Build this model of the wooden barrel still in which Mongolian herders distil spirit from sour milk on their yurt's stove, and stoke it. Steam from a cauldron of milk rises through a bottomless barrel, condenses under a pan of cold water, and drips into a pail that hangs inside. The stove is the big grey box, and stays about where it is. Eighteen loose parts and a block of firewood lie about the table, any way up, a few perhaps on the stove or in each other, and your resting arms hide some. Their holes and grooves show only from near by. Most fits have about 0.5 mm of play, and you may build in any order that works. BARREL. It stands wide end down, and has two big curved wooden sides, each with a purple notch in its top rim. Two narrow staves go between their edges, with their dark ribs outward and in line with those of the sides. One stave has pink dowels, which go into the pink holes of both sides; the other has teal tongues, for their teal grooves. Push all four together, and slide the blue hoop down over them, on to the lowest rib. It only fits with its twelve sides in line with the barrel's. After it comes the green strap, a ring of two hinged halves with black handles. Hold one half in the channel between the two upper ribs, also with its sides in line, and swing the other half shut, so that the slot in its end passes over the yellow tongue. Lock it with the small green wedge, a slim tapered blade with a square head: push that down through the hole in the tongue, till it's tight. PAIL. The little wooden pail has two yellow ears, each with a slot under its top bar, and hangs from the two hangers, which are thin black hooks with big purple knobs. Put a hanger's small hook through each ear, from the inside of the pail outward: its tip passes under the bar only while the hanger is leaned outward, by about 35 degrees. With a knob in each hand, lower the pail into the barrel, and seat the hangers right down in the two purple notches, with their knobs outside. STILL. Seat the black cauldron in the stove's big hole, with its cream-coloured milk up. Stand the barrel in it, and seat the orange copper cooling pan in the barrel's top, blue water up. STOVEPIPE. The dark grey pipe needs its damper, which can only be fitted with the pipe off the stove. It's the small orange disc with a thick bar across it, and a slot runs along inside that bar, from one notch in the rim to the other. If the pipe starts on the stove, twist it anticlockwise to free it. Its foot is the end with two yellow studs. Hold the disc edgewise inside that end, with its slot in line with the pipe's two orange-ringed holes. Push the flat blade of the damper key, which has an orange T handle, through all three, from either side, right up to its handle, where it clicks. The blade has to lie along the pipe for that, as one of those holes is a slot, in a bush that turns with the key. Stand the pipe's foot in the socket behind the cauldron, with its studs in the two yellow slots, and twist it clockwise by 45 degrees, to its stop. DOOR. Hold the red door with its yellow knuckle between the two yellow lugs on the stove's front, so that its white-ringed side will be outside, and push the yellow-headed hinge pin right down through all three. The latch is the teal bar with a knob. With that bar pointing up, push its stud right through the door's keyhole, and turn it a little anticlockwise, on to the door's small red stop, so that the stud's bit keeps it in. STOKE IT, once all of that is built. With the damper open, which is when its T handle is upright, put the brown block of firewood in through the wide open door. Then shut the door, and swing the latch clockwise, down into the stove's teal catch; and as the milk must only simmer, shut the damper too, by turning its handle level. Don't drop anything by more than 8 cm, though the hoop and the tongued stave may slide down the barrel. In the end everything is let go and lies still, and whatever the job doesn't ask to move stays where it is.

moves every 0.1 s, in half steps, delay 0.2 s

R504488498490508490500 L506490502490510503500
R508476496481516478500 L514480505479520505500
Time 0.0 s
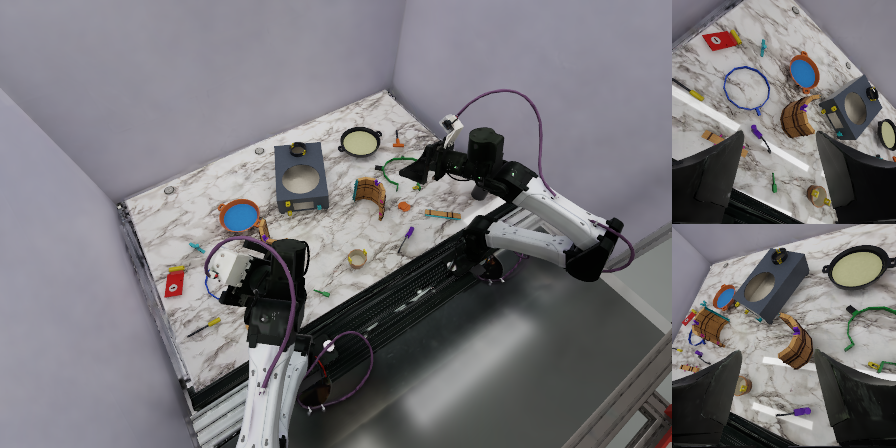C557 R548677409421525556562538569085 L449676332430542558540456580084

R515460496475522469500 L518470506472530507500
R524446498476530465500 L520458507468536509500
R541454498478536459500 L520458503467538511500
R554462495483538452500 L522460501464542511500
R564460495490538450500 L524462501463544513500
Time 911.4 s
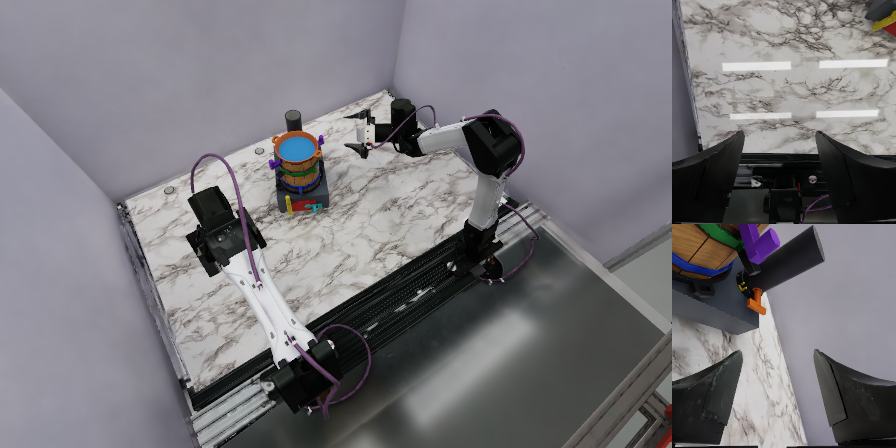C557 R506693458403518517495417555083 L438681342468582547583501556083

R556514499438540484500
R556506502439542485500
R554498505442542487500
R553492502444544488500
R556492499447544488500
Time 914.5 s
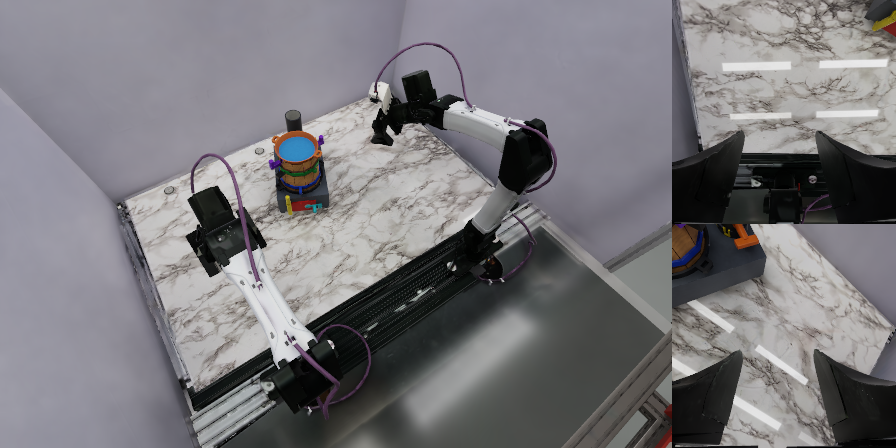C557 R528687456427555541531473591083 L438681342468582547583501556083

hold
hold
hold
hold
hold
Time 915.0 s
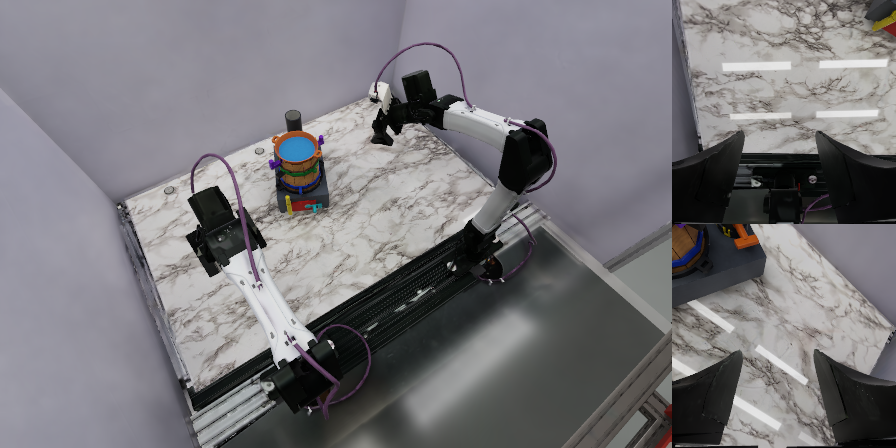C557 R528687456427555541531473591083 L438681342468582547583501556083

done
